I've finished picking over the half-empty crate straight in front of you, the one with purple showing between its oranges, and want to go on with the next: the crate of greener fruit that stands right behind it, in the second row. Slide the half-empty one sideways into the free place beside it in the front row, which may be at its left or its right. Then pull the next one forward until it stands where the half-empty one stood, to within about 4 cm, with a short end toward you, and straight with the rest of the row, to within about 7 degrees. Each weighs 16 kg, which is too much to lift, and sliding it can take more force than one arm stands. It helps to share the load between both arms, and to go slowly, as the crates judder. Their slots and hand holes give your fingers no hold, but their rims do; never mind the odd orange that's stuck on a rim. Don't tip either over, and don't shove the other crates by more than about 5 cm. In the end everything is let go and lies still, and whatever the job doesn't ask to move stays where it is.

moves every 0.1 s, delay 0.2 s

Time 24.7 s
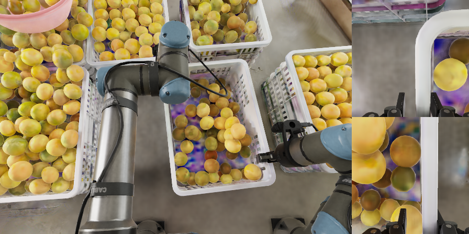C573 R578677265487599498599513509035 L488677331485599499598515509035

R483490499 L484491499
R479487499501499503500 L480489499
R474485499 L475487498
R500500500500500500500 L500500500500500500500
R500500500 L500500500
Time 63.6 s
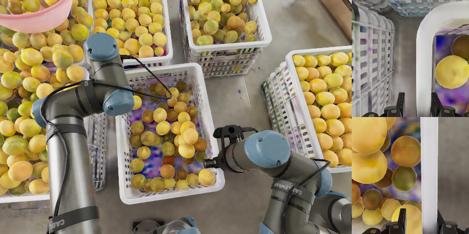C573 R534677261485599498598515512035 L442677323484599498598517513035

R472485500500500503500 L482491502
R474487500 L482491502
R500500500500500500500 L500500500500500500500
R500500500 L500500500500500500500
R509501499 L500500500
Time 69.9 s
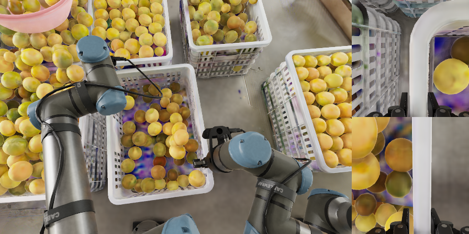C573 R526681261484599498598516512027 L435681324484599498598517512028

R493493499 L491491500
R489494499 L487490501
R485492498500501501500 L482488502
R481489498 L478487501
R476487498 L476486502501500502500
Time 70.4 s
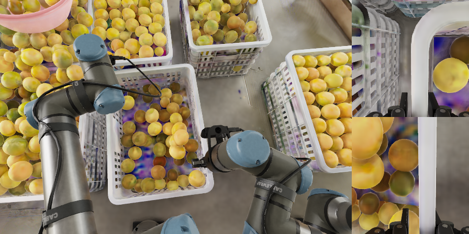C573 R525679261485599497598515511027 L435680324485599497598515511028

R477489498 L475486501
R500500500500500500500 L500500500500500500500
R500500500 L500500500
R509500501 L512505501
R507500501 L508504500
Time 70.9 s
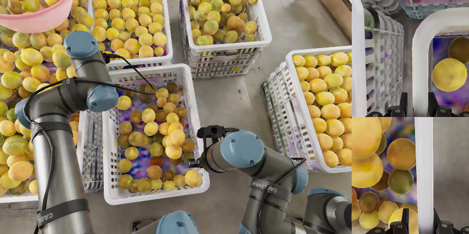C573 R523678261486599497598514510027 L432678325486599498598514511027

R505499501 L504502500
R501500500 L502502500
L502502500
L502501500
L502501500
R497500499500499502500 L497498499500500501500
R494499499501499503500 L493494498501499502500
R492496499501499503500 L492491498
R494494499 L493490499
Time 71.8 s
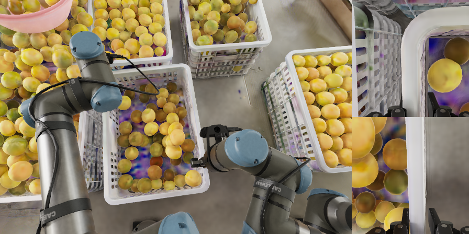C573 R524678261484599497598516511027 L433679325484599497598516511028

R493493500 L494492500
R492493499 L492492500
R489494500 L490493501
R486493499 L488493501500501501500
R484492499 L486493501
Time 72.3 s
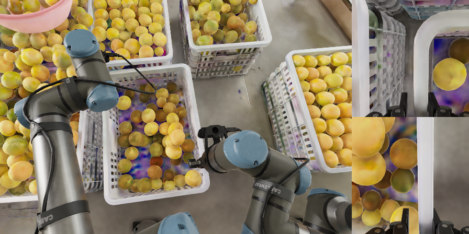C573 R522676261485599498598516511028 L431676324485599498598515512028

R500500500500500500500 L500500500500500500500
R500500500 L500500500500500500500
R507500500 L498498500
R504500500
R504499500
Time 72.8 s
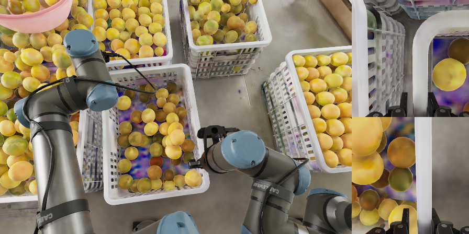C573 R523676261485599497598515511027 L431676325486599498598515510028

hold
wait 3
R499505501500500501500 L500506499500499501500
R497512503500499502500 L500512498
R497517504500499503500 L500518497500498503500
R498515503 L500515497
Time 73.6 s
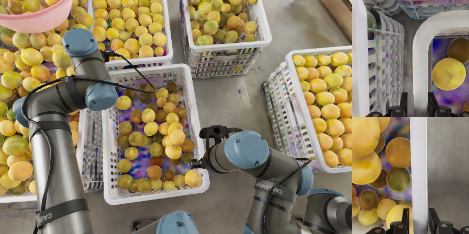C573 R523677261484599498598516511027 L431678325485599498598515511028

R499506501 L500507498
R498500500 L499500499
R497495500 L497495500
R496494500 L496493500
R493493499 L493492500
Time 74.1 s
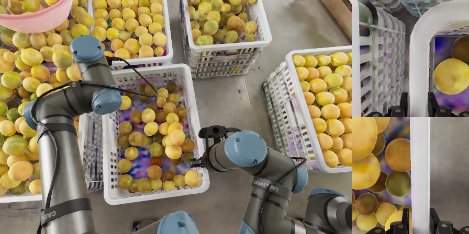C573 R523680262482598497598518512027 L431681324483599497598517512028

R491494499 L490492500
R490495499 L487492501
R487494499 L485492501
R485493498 L483491501501500502500
R488494498 L485493501
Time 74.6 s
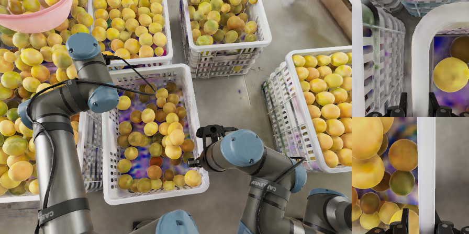C573 R521678262484599497598516511028 L430680324485599496598516511029

R488494498 L486493501
R489495499501500502500 L487494501
R487494499 L483493501
R487493499 L485493501
R486492498 L481491501
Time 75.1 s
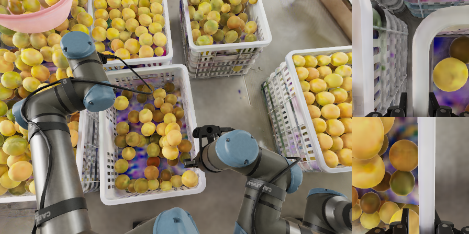C573 R519678261485599498598516511028 L429679324485599497598515511027

R500500500500500500500 L500500500500500500500
R500500500500500500500 L500500500
R497500500 L506501500
L509503499
L508503499
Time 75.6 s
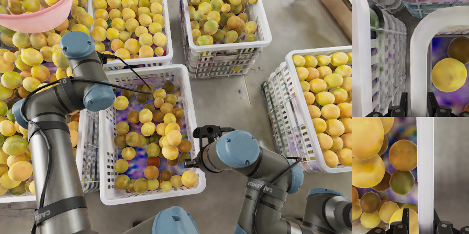C573 R519677261485599497598515511027 L429679324486599496598514510028

L504501499
hold
hold
R501506501 L498501499501500502500
R502512501500499502500 L495503498502499503500
R503515501 L494504498502499503500
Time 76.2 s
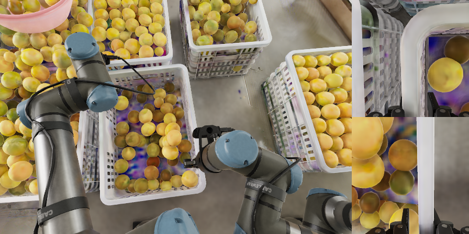C573 R519678261485599497598515511027 L431680324486599497598515511028

R502507500 L496500498
R500497500 L497497499
R498493500 L496494499
R496492500 L495493500
R494493499 L493492500
